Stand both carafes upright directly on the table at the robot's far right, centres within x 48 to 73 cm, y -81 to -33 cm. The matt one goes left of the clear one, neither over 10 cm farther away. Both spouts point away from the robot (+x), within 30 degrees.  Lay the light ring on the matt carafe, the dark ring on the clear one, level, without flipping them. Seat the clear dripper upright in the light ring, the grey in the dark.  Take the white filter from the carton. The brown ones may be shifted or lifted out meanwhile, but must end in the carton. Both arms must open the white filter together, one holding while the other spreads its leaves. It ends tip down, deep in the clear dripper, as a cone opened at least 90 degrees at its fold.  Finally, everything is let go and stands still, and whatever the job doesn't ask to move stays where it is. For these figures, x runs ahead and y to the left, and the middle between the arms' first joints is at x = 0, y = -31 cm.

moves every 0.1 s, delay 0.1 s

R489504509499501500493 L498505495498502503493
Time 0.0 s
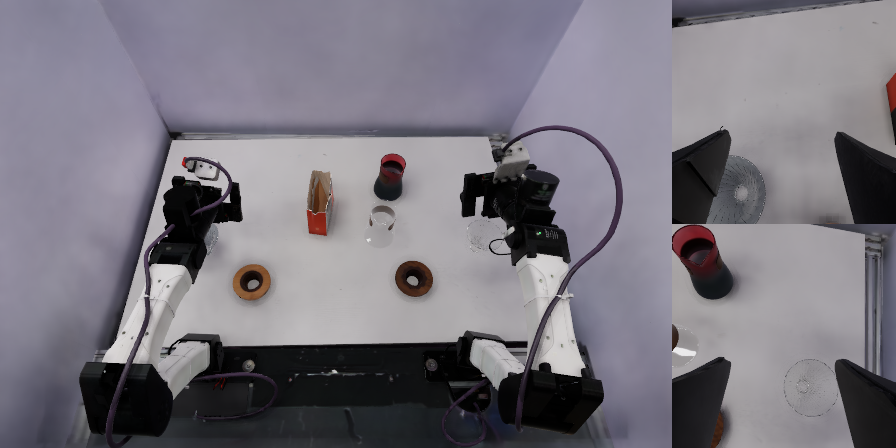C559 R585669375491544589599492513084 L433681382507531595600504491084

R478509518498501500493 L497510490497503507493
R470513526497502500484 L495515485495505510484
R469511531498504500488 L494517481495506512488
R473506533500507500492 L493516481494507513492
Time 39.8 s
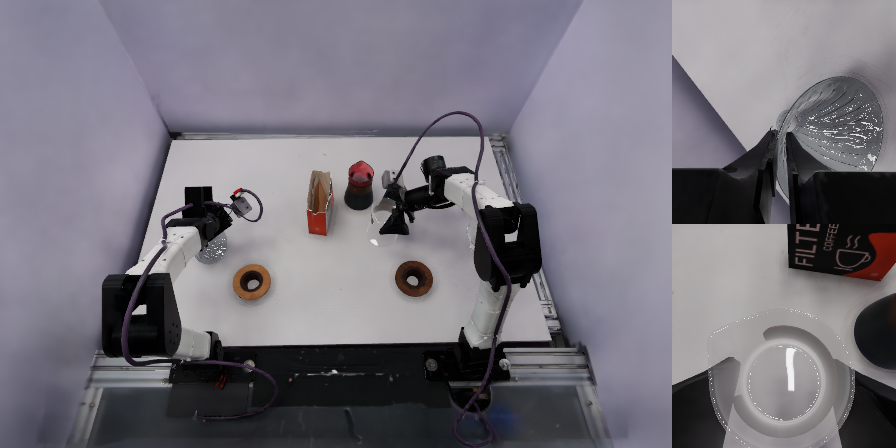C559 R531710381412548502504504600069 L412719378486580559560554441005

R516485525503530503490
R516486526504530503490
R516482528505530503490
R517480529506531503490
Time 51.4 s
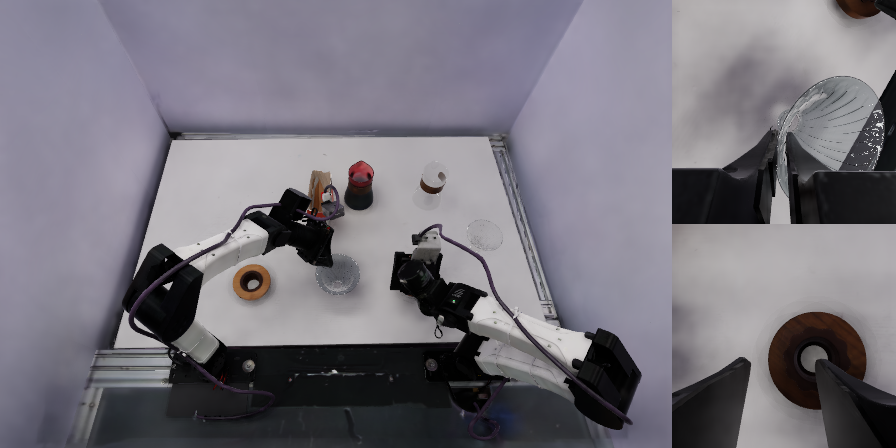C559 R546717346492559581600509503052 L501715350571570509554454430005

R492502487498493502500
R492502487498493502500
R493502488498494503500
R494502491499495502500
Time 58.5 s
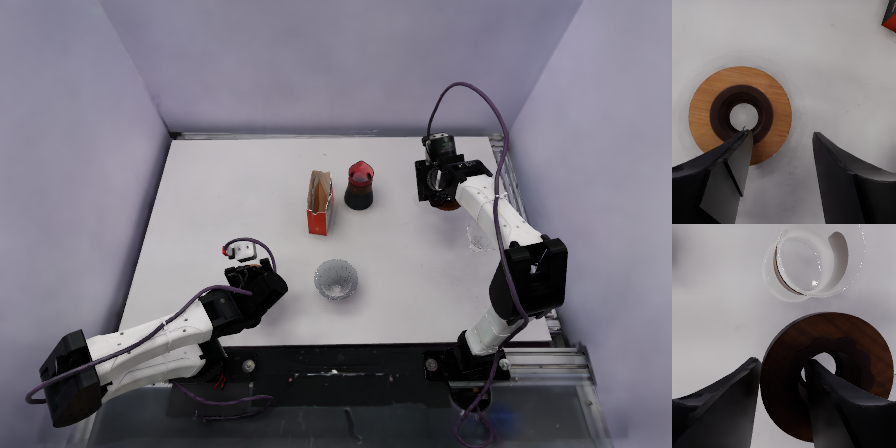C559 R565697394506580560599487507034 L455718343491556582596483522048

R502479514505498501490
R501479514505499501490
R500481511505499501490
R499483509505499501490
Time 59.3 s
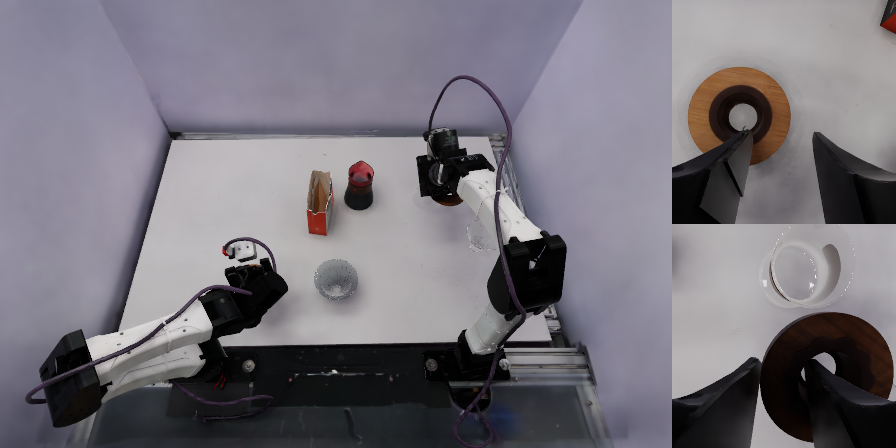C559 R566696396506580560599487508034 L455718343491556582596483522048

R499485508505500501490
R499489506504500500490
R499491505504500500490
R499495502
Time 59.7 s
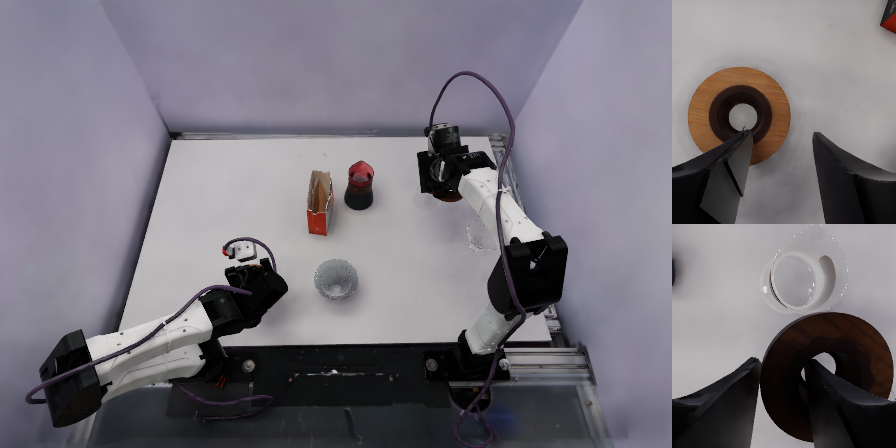C559 R566693398505578562599487508034 L455718343491556582596483522048

R500498501
hold
hold
hold
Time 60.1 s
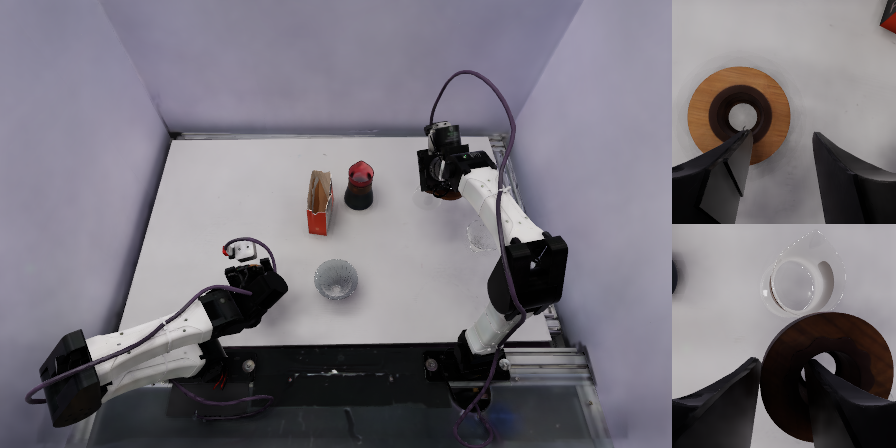C559 R565692398505577563599487508034 L455718343491556582596483522048

hold
R501500498
R501500497
R501500497
R501501498
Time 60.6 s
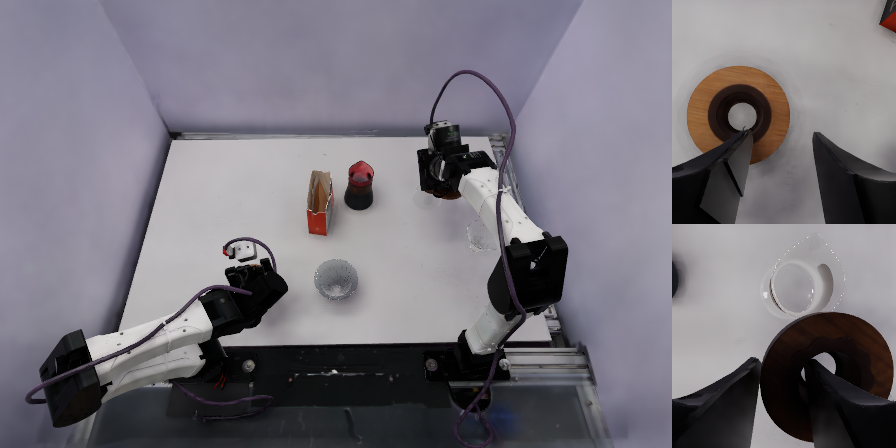C559 R566692398505577564599487508034 L455718343491556582596483522048

R501501498
R501502499
hold
hold
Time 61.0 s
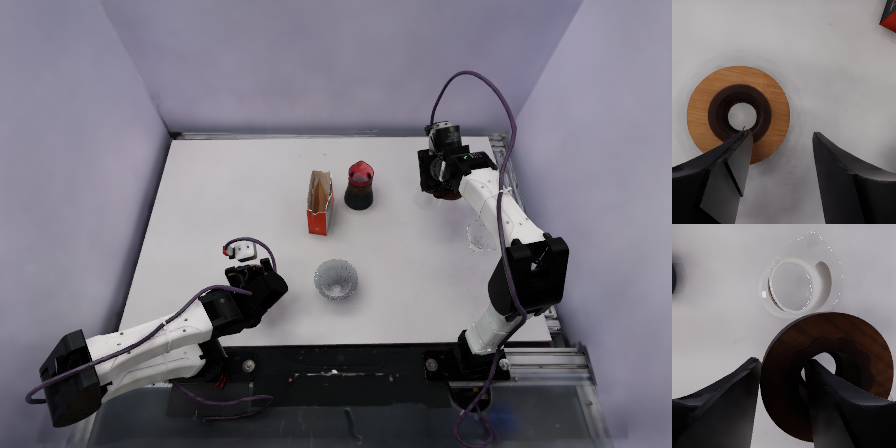C559 R566692398505577564599487507034 L455718343491556582596483522048

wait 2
R499502513 L497503506499497501500
R497504526 L494506512497494503500
R495506540 L492508517496491505500
R494509550 L490510520495490507500
R496510537 L493506515497494505500
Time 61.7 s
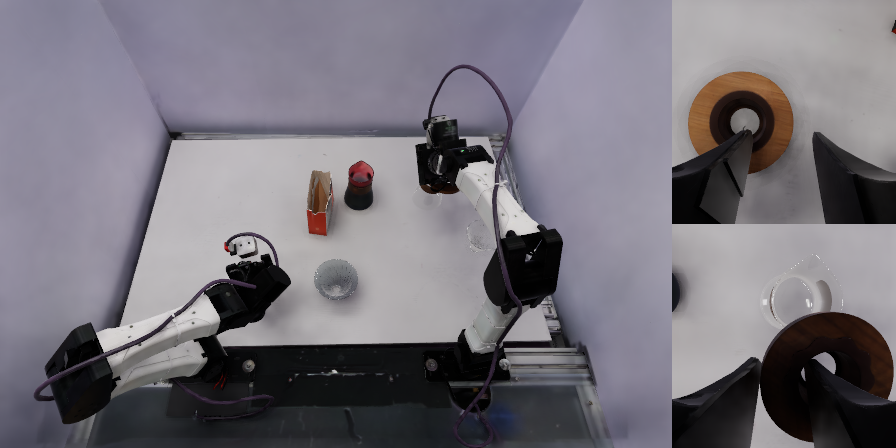C559 R564693407505576564599487507034 L454721347483559579595488529048

R498512532 L494506512497495504500
R499514529 L495506510497496504500
R499516525 L496509509496497505500
R499524517 L496511506495498506500
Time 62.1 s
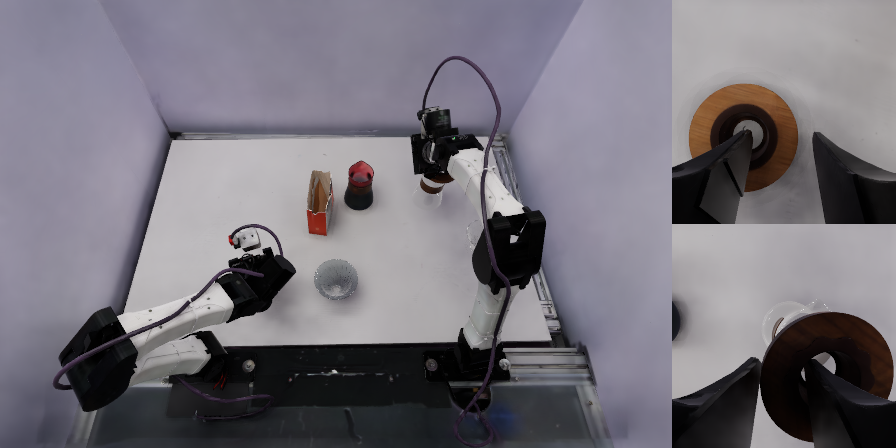C559 R563695416506576565599487507034 L453723350476561576594493534048

R500527508 L495512502495499506500
R499527506 L497508502497499505500
R500524505 L497509502497500505500
R500517505 L496510502496499505500
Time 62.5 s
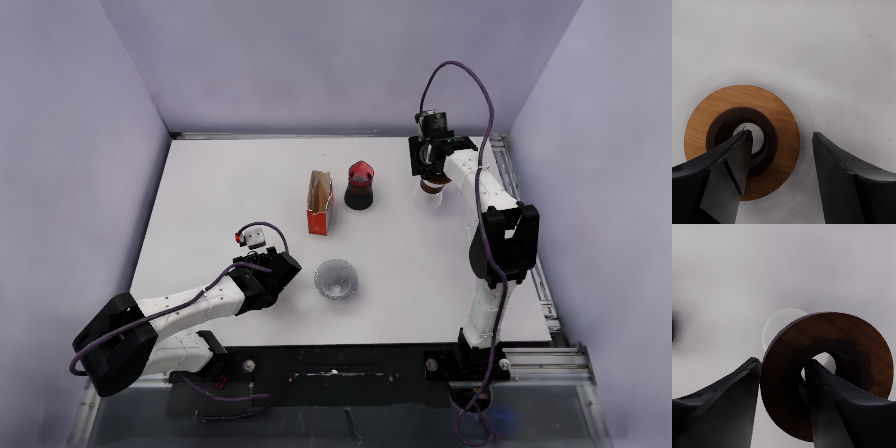C559 R563701416506577564599486507034 L453727350473563573594500535048

R500511506499500501515 L496510501496499505500
R500510505499500501515 L496510502496499505500
R500511504498499501515 L495510501496499505500
R500512503 L495510501496499505500
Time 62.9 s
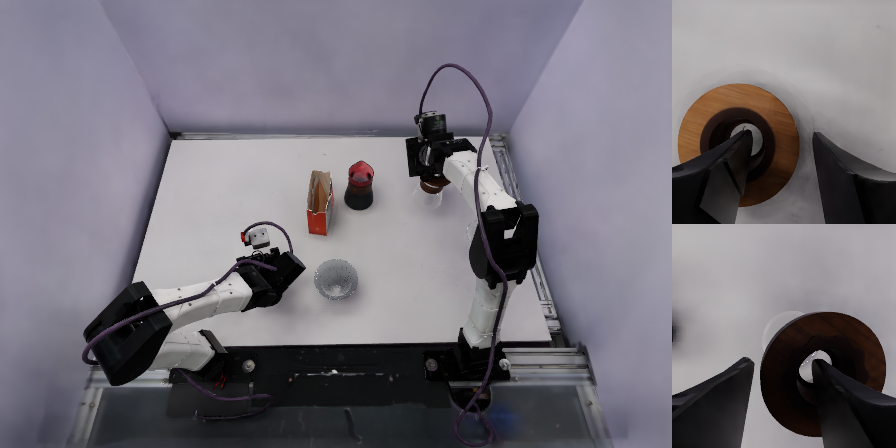C559 R563701417506576565599487507048 L453730351471565570594505535048

R499501495499499501500 L495510501496500505500
R497489488501498501500 L495510501496500505500
R495474480504497502500 L495511501495500506500
R493460476507497503500 L495510501495499506500
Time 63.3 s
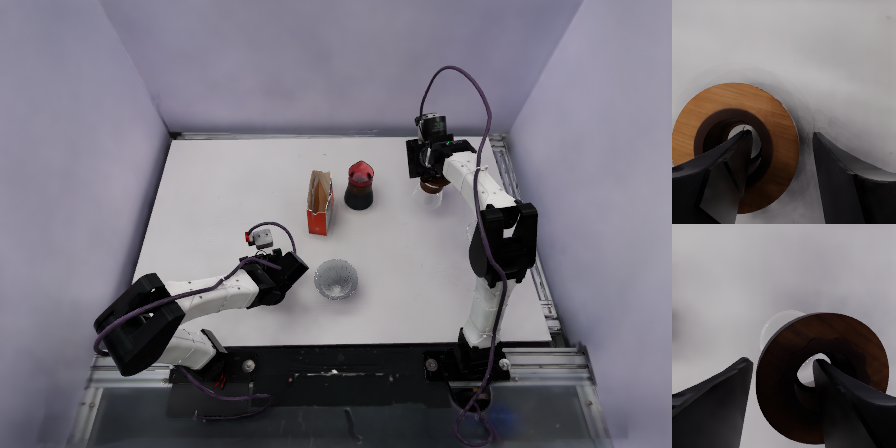C559 R564703416506577563599486507048 L453732351468566568594509534048

R487453469510495506500 L495507501496499504500
R480457463511493509500 L494505499497499503500
R478473465508493509500 L493504498
R472487466506492511495 L494504498
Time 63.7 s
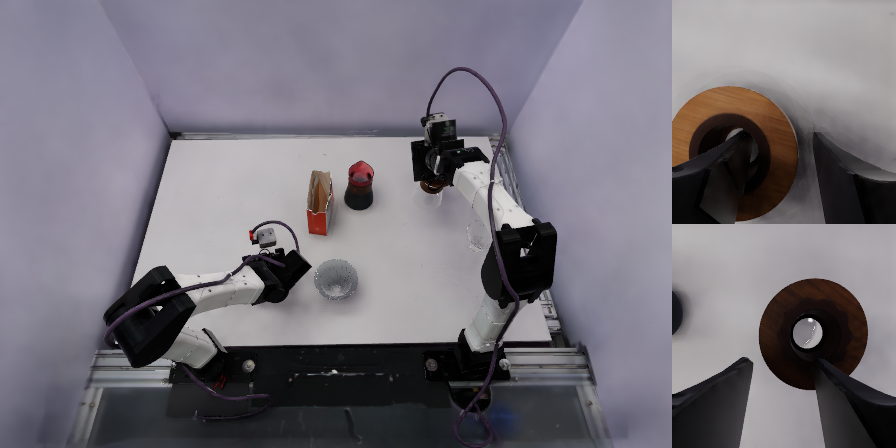C559 R563692405501572570599490510048 L453733352467566567593512534048

R469496468505491513495 L493504497
R466503463503490515500 L493504498
R471498472504492514500 L494504497
R469493473505492515495 L495504497498500502460
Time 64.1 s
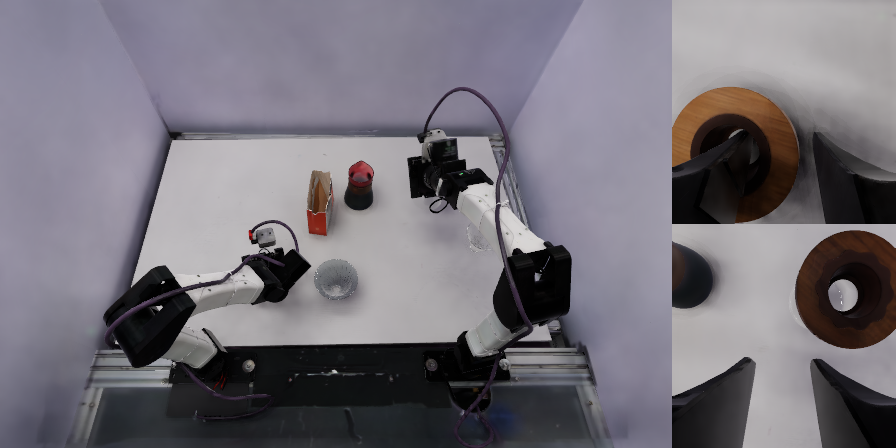C559 R557695395489571570598498517044 L453734352466567567593512535048

R467493472504492516495 L496503497499500502460
R464498463502491517500 L497503497499500501464
R470496471502492515500 L497503497499500501465
R470496470502492515500 L497503497499500501465
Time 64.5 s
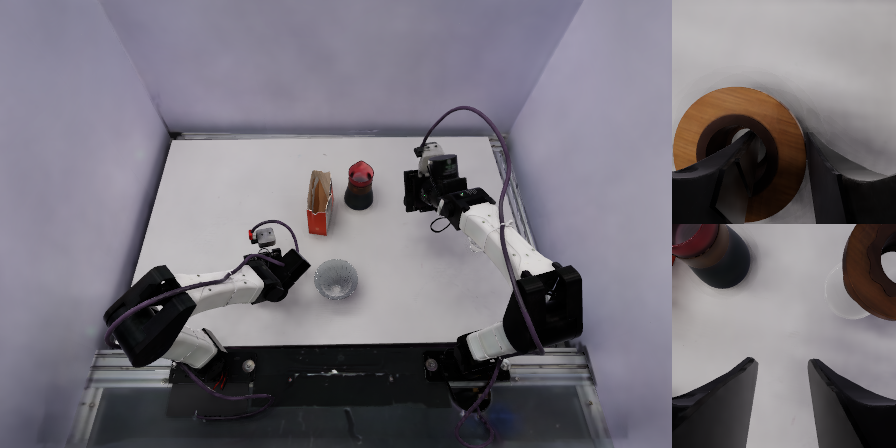C559 R550697385477568570597508524040 L452733352466566567593513534036

R469497469501492516500 L497503497
R465501462500490517500 L497503497
R470498469500492514500 L497503497
R470497470500492515493 L497503497
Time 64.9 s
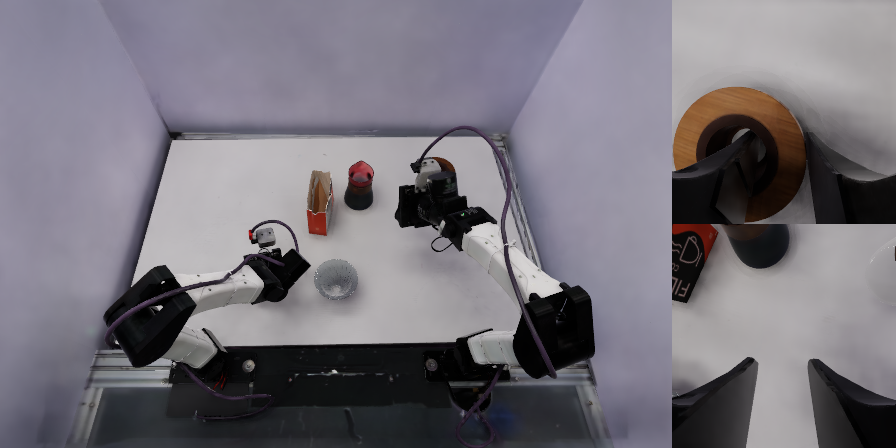C559 R544699376465564568593519531040 L452733352466566567593513534036

R469498468499492516493 L497503497
R466503460498490517495 L497503497
R471500467498492514500 L497503497
R471498468498492515500 L497503497
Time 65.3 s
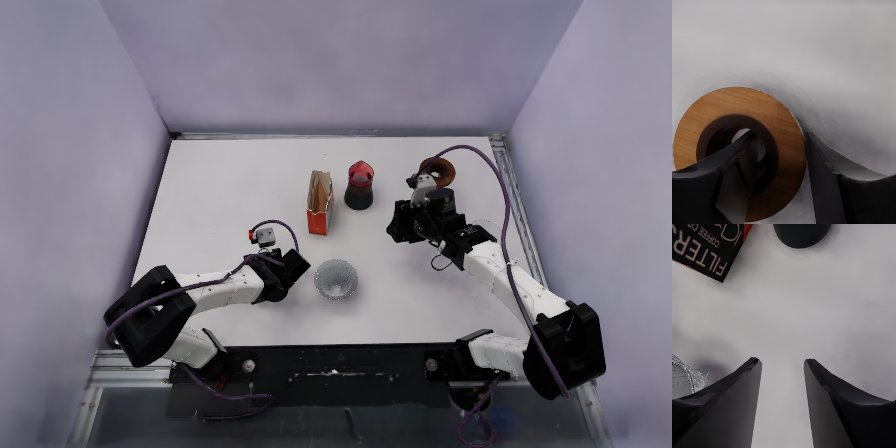C559 R537701366453561564588530537034 L452733352466566567593513534036

R470498468498491515500 L497503497
R468503460496490516500 L497503497
R473500467496491514500 L497503497
R472500471496492513500 L497503497
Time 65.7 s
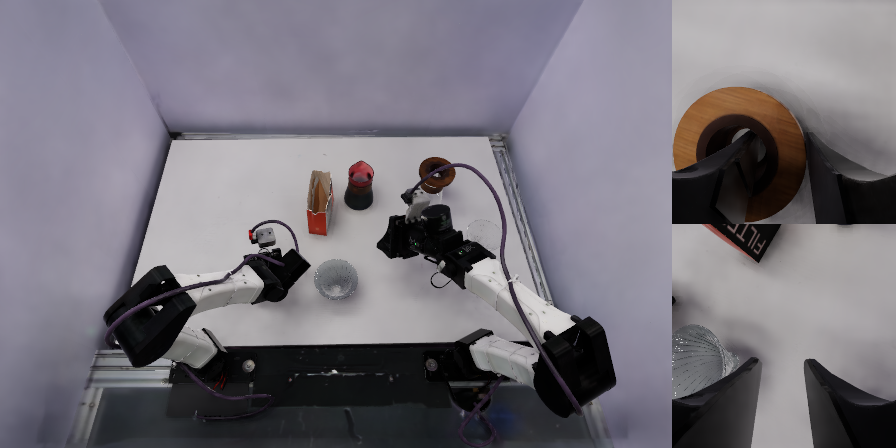C559 R530703357442557558581540542034 L452733352466566567593513534036

R473501475496494512500 L497504497
R473505474496493511500 L497503497
R476503476496494510500 L497503497
R481499483497496510500 L497503497
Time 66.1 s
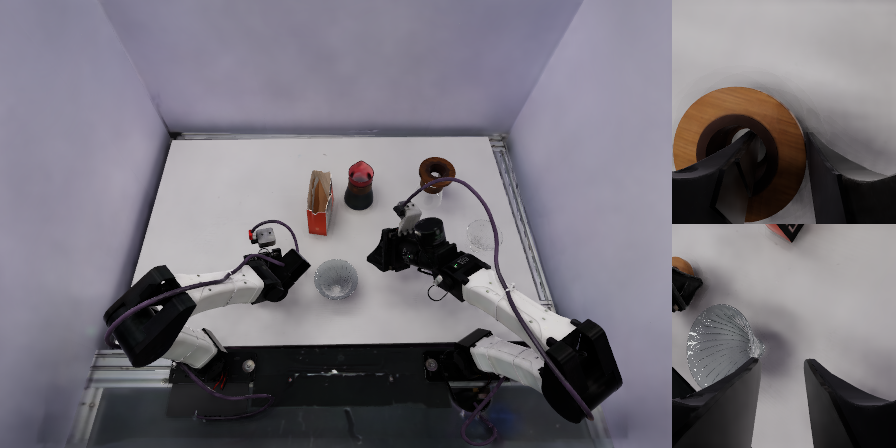C559 R524706351435555553576547545034 L452733352466566567593513534036

R483498489499497508500 L497503497
R485500492499497507500 L497503497
R486501494499497505500 L497503497
R487503495499498504500 L497504497
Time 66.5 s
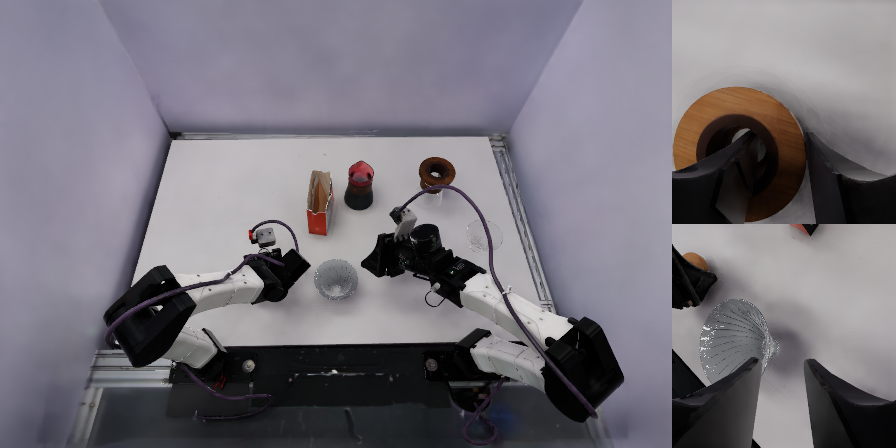C559 R521707349432552552573550546034 L452733352466566567593513534036

R487506495498498503500 L497503497
R488507495498498503500 L497503497
R489506496498499503500 L497503497
R492504496 L497503497
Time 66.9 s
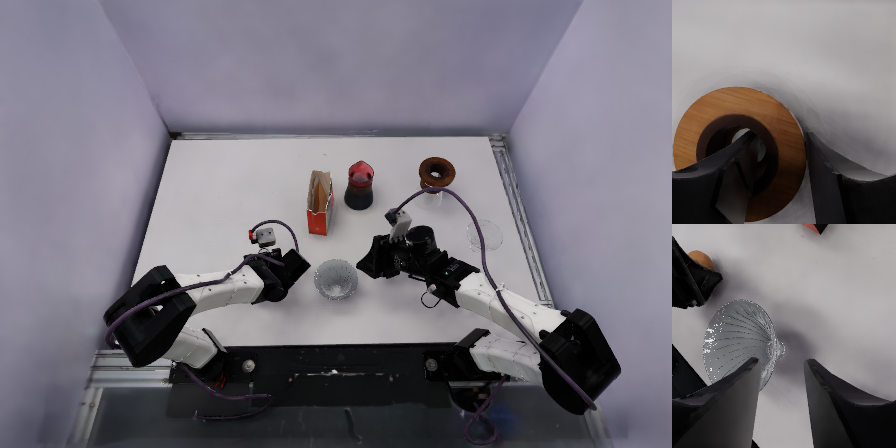C559 R518709348430551550572552547034 L452733352466566567593513534036

R494501496 L497503497
R496500497 L497503497
R497500497 L497503497
R497501496 L497503497
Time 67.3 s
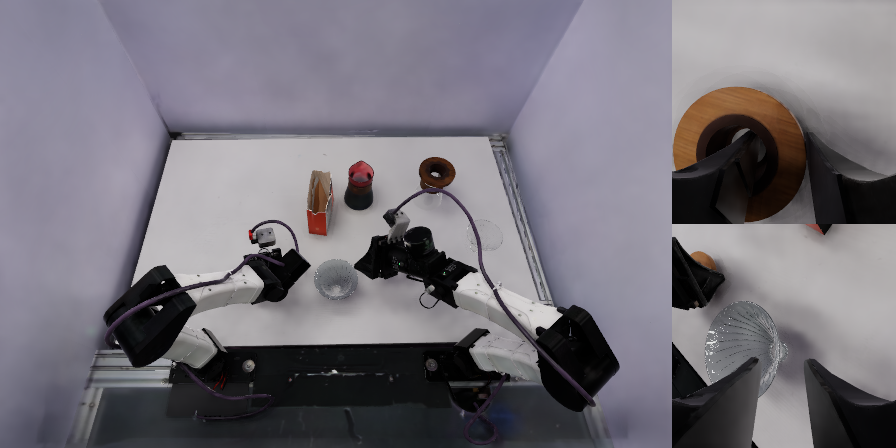C559 R517709348430550550571553547034 L452733352466566567593513534036

R497501496 L497504497
R498502496 L497503497
R499501498 L497503497
L497503497
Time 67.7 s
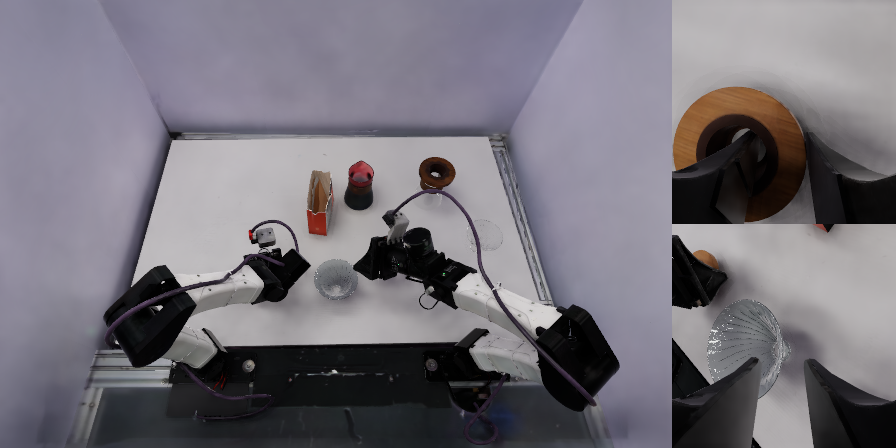C559 R517709348429550549570554546034 L452733352466566567593513534036

L497503497
L497503497
R496503500499499499500 L498492498
R492506500498498498500 L498481498
R490508501497498497500 L506470505499505501490
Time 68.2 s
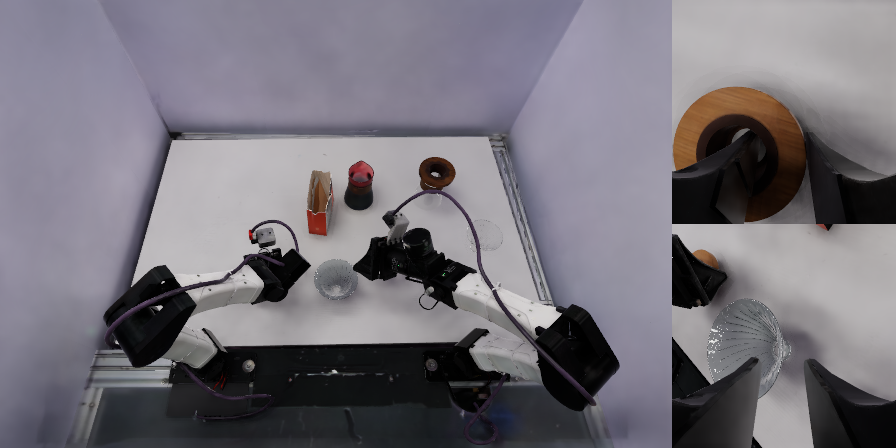C559 R516710347429552548570554546034 L452733351466567566593514534036

R490506504498498497500 L513460513501510500490
R491498507 L514463514501511500490
R490493509501499500500 L516466516500514502490
R489493509501499500500 L519469517499516503490
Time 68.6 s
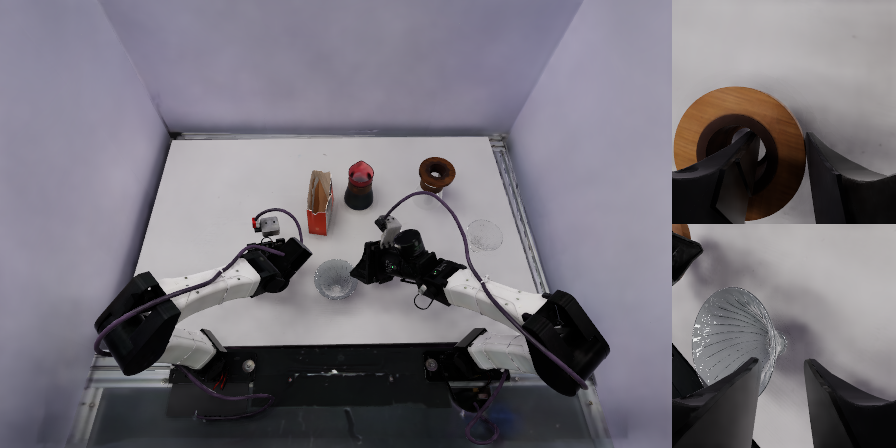C559 R515715346431557544572553545034 L457723356473567569596512526036

R489494509 L521470519500517503490
R489496508500499500500 L524467522500518502490
R489496508500499500500 L525468523500519502490
R489495509 L525469523501519502490
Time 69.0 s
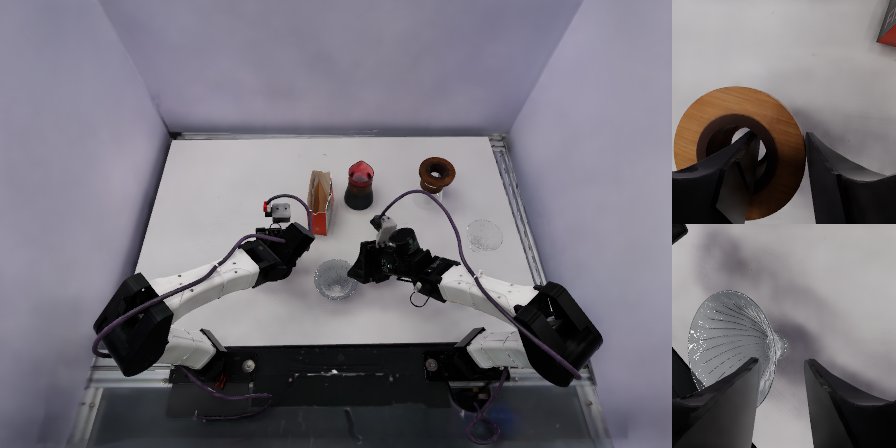C559 R513717347431559542572553544034 L464715362484568572599513510036

R489495509500499500500 L527467523501520501490
R489495508 L528467523501521501490
R489495508501499500500 L528466524501520500490
R489496507500499500500 L529465524502520500490
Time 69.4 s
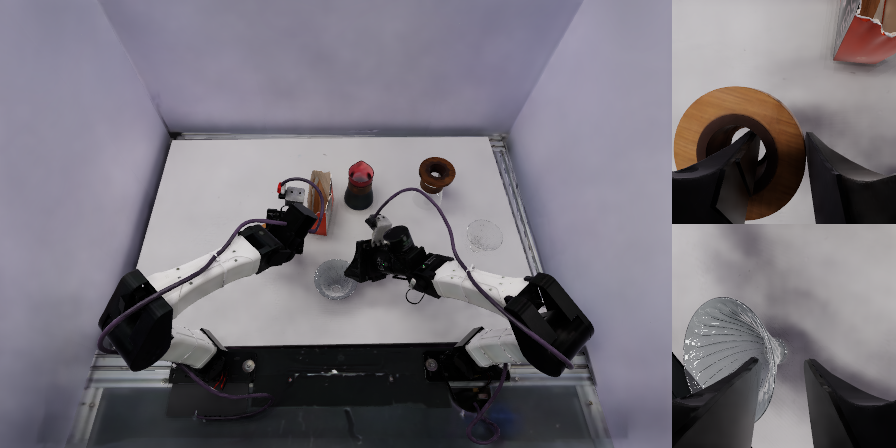C559 R511719348432561540573553544034 L472706369496568573599514493036

R489496508500499500500 L529465523501520500490
R489496509 L527467521501520500490
R491494508 L527466521501520500490
R493492507 L527466520501521501490
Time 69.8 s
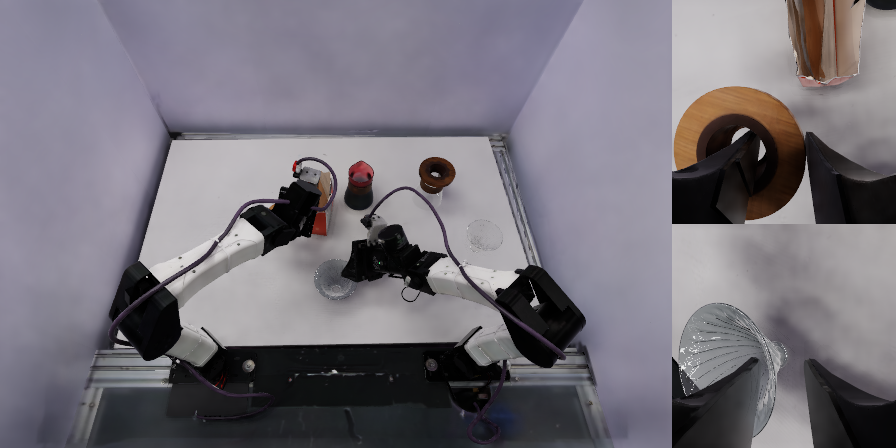C559 R509721348432563538573552544034 L480697376509568573596513476036

R494490507 L526468518501520501490
R494489507 L529469520501522500490
R494490507 L531472521501523500490
R494490507 L526478518501520500490
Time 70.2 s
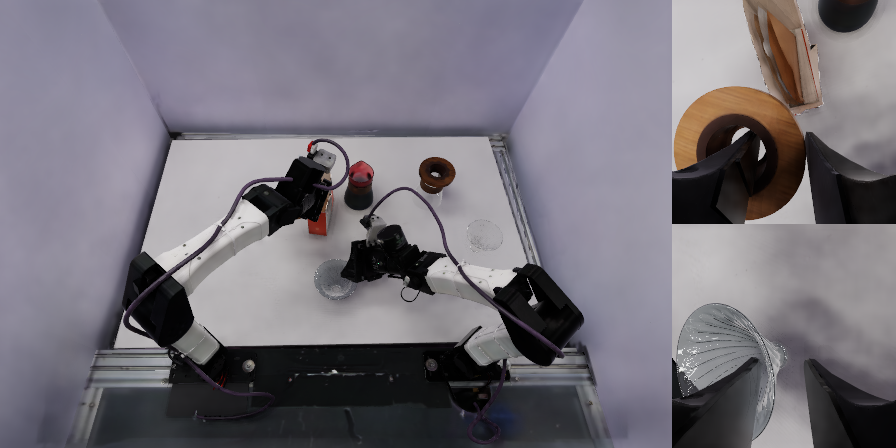C559 R509721348432563538573552544034 L488689383522568570590513458036

R495491506502499501467 L530483520501522499490
R497496503501499500467 L533488521501524499490
R499500500500499499480 L527489517501520499490
L530495519502521498490
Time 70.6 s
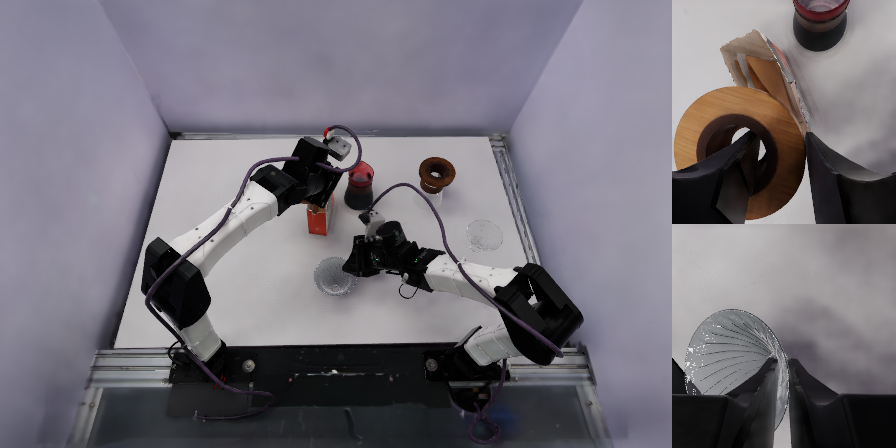C559 R508719350432561540573552544006 L496687390534569564581514443036

L529499517502521498490
L528497517503519497490
L526499517503517497490
L523498513504515496490
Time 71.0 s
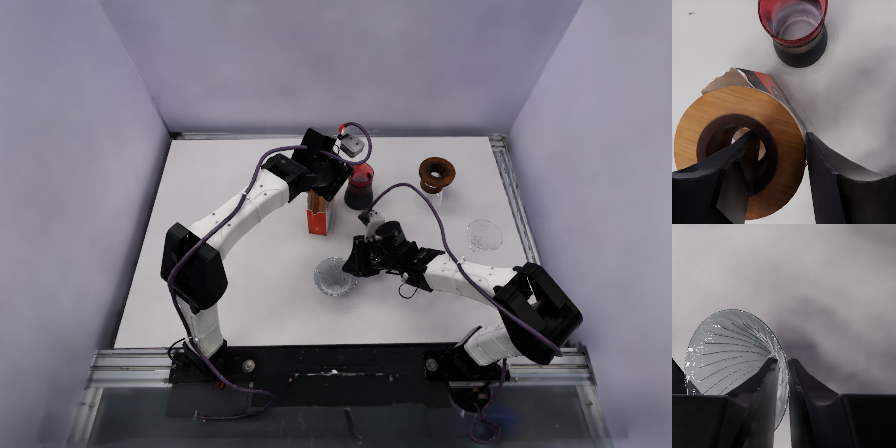C559 R508719350432561540573552544006 L501692394542572556571513430036

L523494513505514495490
L521493513505512495490
L519489512506510495490
L517487512506509494490
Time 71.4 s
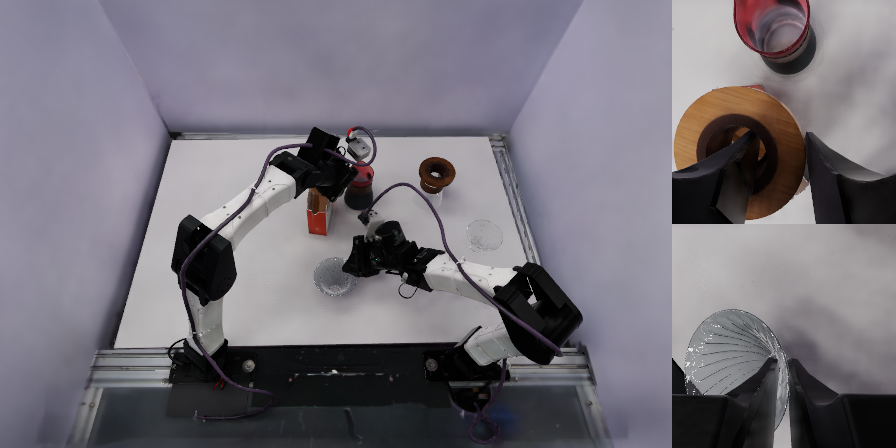C559 R508719350432561540573552545006 L505696396547573550563512424036

L516487511506508494490
L516486512506507494490
L516488512506507494490
L516489511506507494490
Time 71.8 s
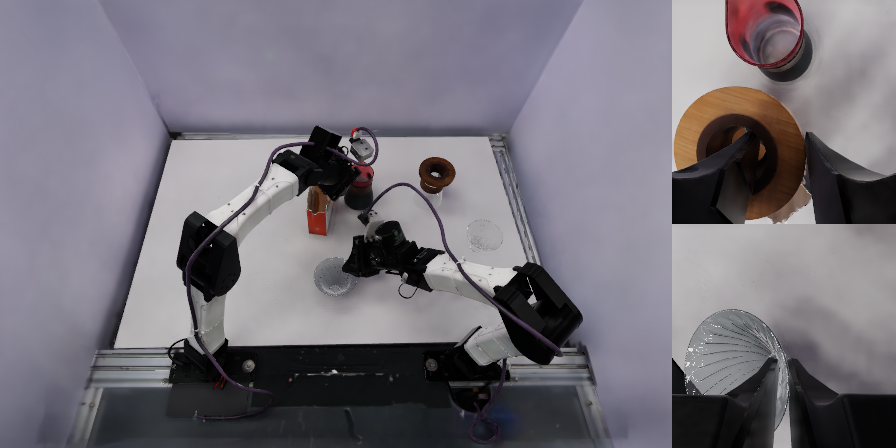C559 R508719350432561540573552545006 L507697398549573548560512421036

L514487510506506494490
L512484509506504494490
L511482509506503494490
L511481508506503494490
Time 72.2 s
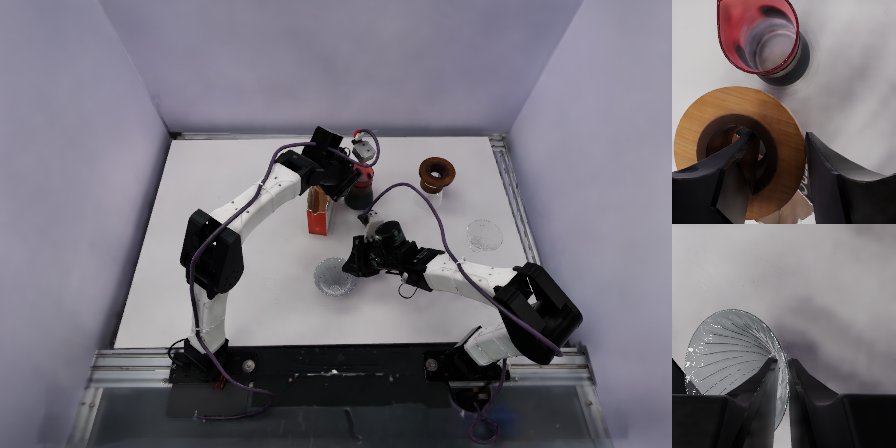C559 R508719350432561540573552545006 L508699398551573546558511419036

L510481508506503494490
L510482507506503495490
L509485506505502495490
L506489504503501497490
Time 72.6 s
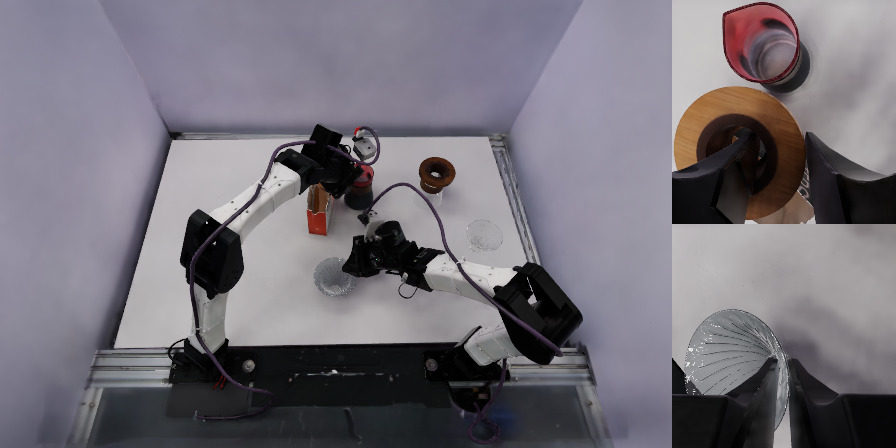C559 R508719350432561540573552545006 L510695400554569548557512419036

L503494502
L501496500
hold
L499502499
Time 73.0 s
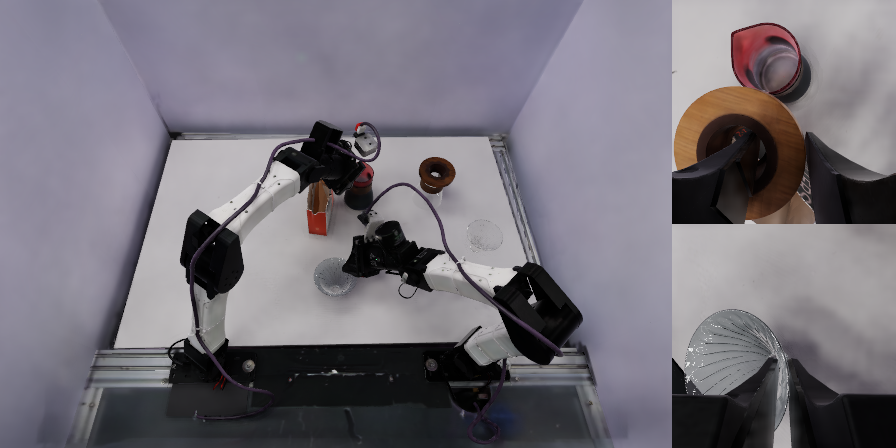C559 R508719350432561539573552545006 L511693400555567549556513418036

L499502499
L499502499
L499502499
L499502499
L499502499
L499502499
L499502499
L499501499
hold
L499502499
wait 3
R502489501 L509502505
R502478502 L519503511
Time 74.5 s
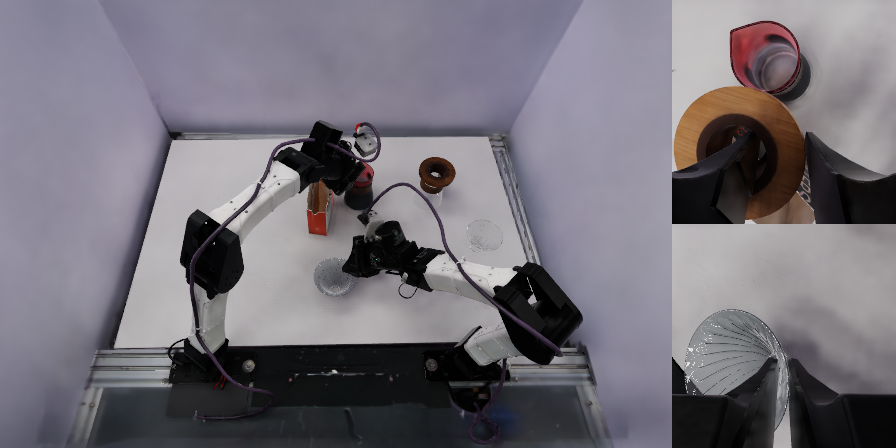C559 R508719350432562539573552545006 L511694400555568548556513418036

R513470509500503500496 L527504516
R520462518502505502496 L528507517
R522462522503505503496 L525508509
R526466525503505503496 L523506507
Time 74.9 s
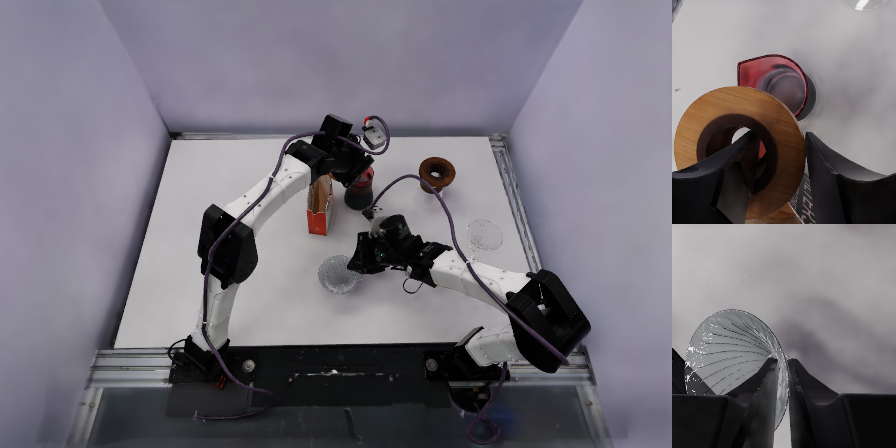C559 R513712352435564541576551540006 L518695408556567549556513418036

R527471524503504503496 L521504507
R531472525503505502496 L522503510
R532470526503505503496 L518508507
R531467527504504503496 L512515502
